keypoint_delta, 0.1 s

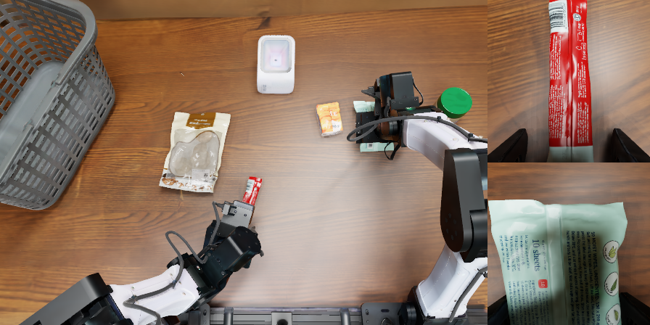R 258 893 400, 1 92 39, 100 -1 0, 70. L -59 899 168, 20 76 62, 95 0 -32, 54. Camera 915, -5 94 33, 100 5 0

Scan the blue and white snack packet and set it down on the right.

R500501499484500500516500500 L500500500495500502506500498
